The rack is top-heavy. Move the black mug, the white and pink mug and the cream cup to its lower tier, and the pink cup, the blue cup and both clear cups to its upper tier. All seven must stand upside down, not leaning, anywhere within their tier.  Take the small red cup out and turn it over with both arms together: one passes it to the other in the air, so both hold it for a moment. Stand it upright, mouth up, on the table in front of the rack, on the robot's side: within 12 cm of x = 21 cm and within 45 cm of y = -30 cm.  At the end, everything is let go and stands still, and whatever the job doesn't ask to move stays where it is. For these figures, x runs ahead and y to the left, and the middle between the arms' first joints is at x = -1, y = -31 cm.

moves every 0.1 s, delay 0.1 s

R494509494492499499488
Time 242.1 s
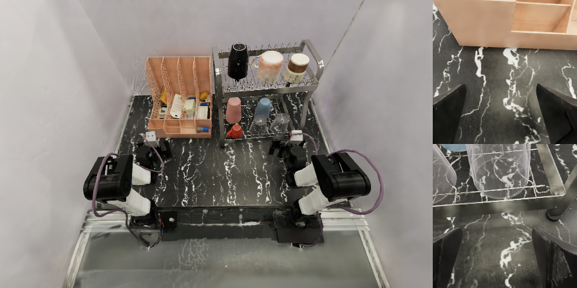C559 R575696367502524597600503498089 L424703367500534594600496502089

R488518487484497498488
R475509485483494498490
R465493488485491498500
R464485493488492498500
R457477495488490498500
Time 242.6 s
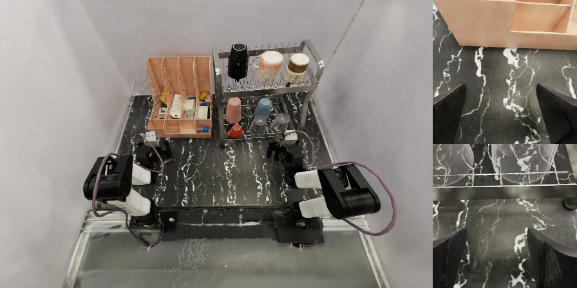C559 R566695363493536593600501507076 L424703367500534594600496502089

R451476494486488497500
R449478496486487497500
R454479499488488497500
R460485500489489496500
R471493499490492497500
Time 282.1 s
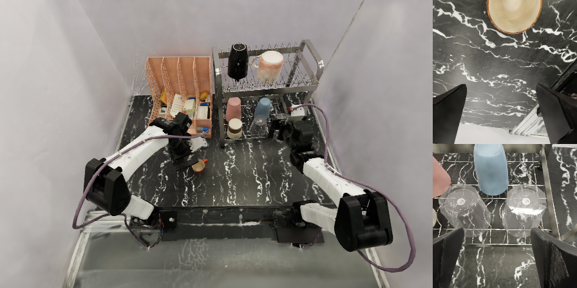C559 R568668374493528596600501507085 L455684335514599505534500406089

R518508505500503498500
R512506504
R509504503501501499500
R508504503501501499500
R509504503501501499500
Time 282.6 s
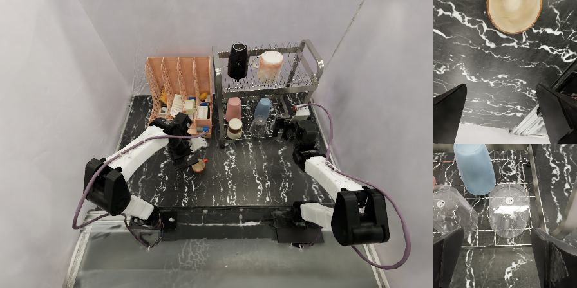C559 R573670375497529596600501502085 L455684335514599505534500406089

R509504503500502498500
R509505503
R507503502
R506501502
R503500502
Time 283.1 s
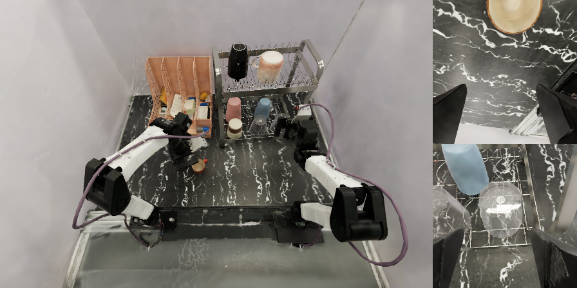C559 R577671376500531595600501500085 L455684335514599505534500406089

hold
hold
hold
hold
hold
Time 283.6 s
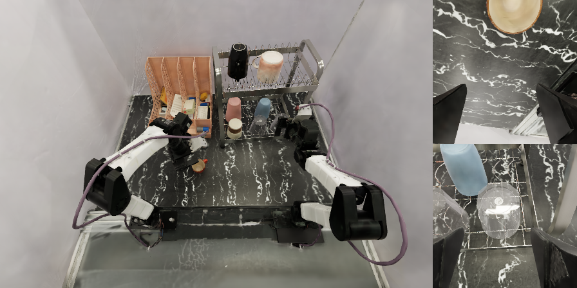C559 R577671376499529596600500501085 L455684335514599505534500406089

hold
R501502499
R501503498
R500504498
R500504498
R500503498
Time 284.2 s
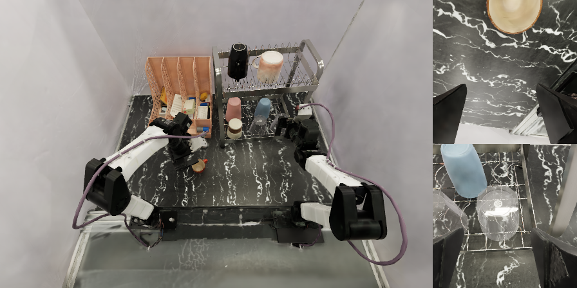C559 R577670377499529596600499501085 L455684335514599505534500406089

R500502499
hold
hold
R500501510500501501500
R501501520501502500500
R501500520
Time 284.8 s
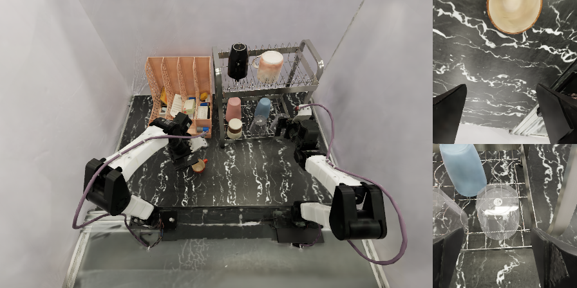C559 R577674377499531595600499501085 L455684335514599505534500406089

R500494525504501500500
R499483527507501501500
R499480529508501501500
R498483526506501501500
R499483522506501501500
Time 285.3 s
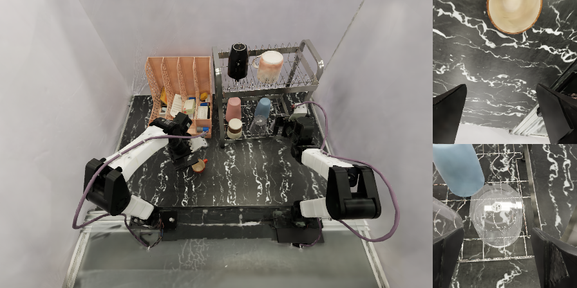C559 R577678383499533594600499501085 L455684335514599505534500406089

R499483519506501501500
R500485518505501501500
R500486518505501501500
R500487518504501501500
R499486517505501501500
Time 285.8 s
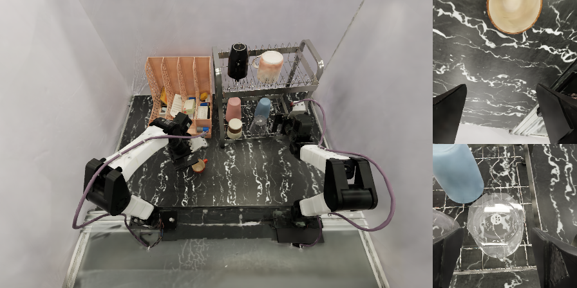C559 R577679387499533594600499501085 L455684335514599505534500406089

R499485514505500501500
R499483512505500501500
R499483511505501500500
R500482511505501500500
R500484510505501500500
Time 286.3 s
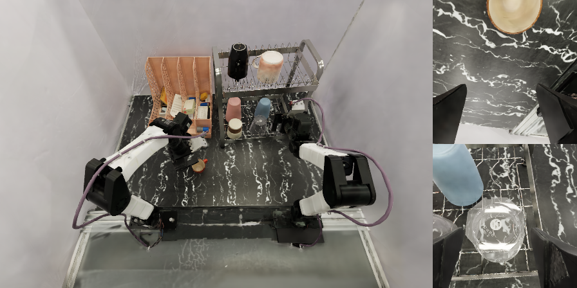C559 R577679388499533594600499501085 L455684335514599505534500406089

R500484510505501501500
R500486508504501501500
R500491505
R501496502
hold
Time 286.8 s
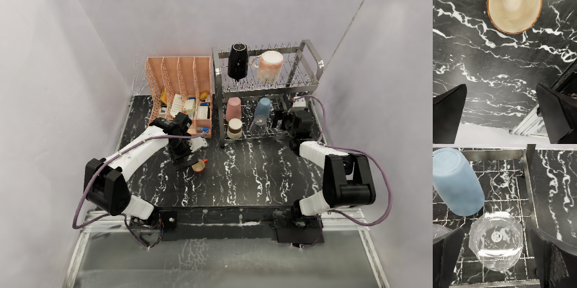C559 R577675391499529596600500501085 L455684335514599505534500406089

hold
hold
R500501500500500500460
R500501500499500500460
R500501500500500500460
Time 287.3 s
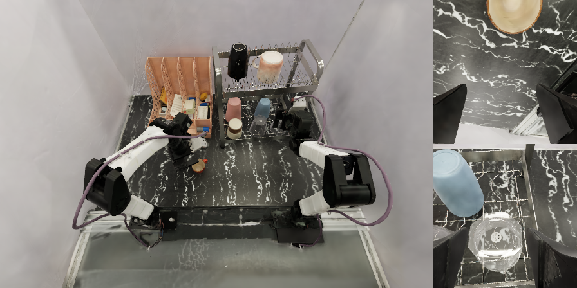C559 R577675391500529596600500500063 L455684335514599505534500406089

R500501499499500500460
R500501499499500500460
R499501499499500500460
R499492500502499500490
R500483501504500500490
R500480499509500500490
R499477497513499500490
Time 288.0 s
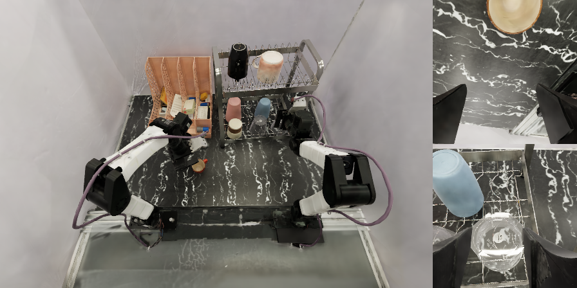C559 R577675391500529596600500500063 L455684335514599505534500406089

R500475493516500500490
R500474489518500500490
R500467483515500500490
R501457479513501499490
R503443472510502499490
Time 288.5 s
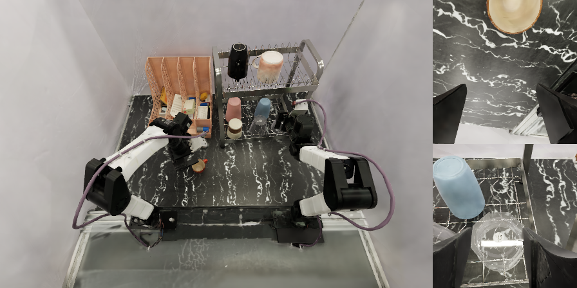C559 R577670388500519598600500499063 L455684335514599505534500406089

R504439464506503499490
R503441458
R503443457497503499490
R501440459495502499490
R499441459494502500490
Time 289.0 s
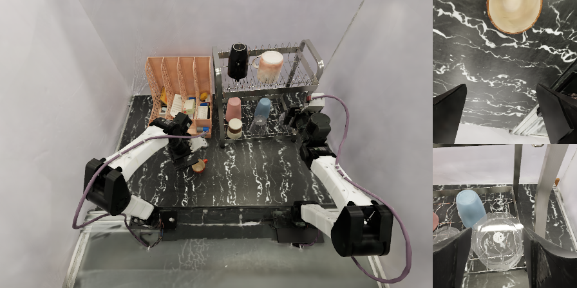C559 R579641375504508600600500496063 L455684335514599505534500406089

R499444461493502500490
R500447463492502500490
R501447467492502500490
R502445471493503500490
R501442479494503500490
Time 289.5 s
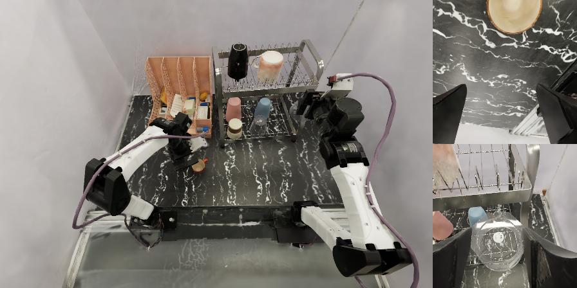C559 R579611362507508599600500493063 L455684335514599505534500406089

R500442487495503500490
R499444501496502500490
R498446512497502501490
R496457532497502501490
R494464546499502501490
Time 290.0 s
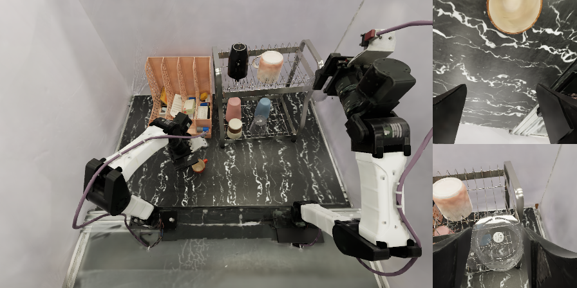C559 R579581363510505599599502489063 L455684335514599505534500406089

R493481551
R493493549498502501490
R494493541
R495490525
R496493526503501501490
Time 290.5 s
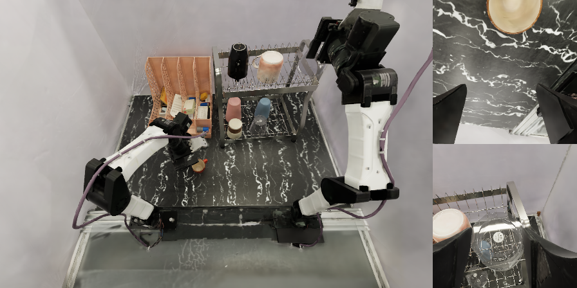C559 R578577385513508599599502487063 L455684335514599505534500406089

R496500529
R495501537
R495499532
R496509529500500500490
R498516524497500500490
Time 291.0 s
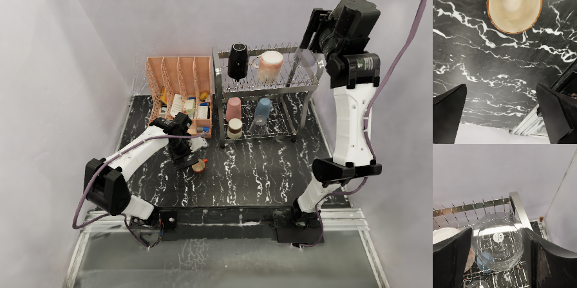C559 R577582398514511598599502486063 L455684335514599505534500406089

R500515521498501500490
R502523522495501500490
R504530519492501500490
R505530516491501500490
R504522510493501500490
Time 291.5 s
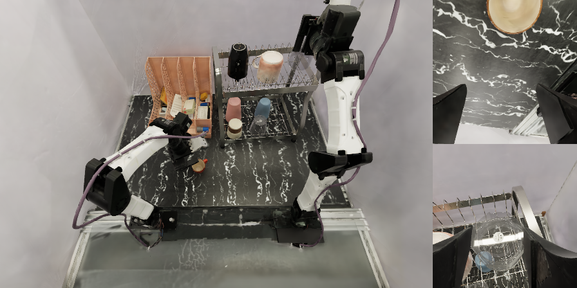C559 R577592406514519597599501486063 L455684335514599505534500406089

R504517507495500500490
R503511505497500500490
R503508504498500501490
R503510506
R502510505498499501490
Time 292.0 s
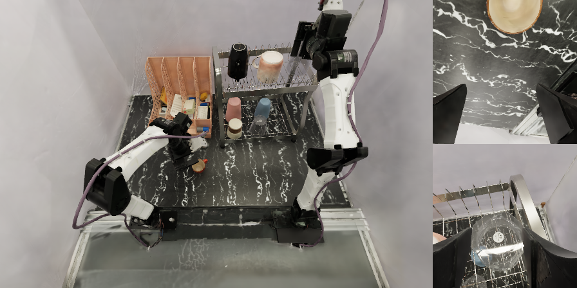C559 R578598408515525596599500484063 L455684335514599505534500406089

R501510504498499500490
R500511503
R500514503497499500490
R499512502
R500503500501499501490
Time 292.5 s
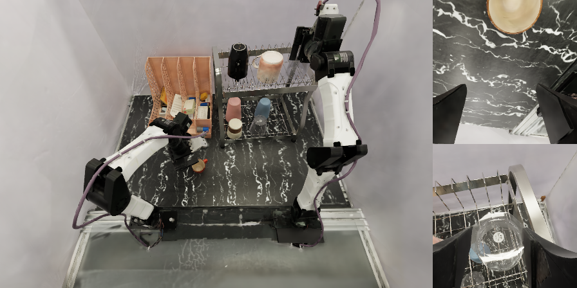C559 R579603409516530594599499484063 L455684335514599505534500406089

hold
R500500498
R500500497
R499500497
R499500497
R500500497
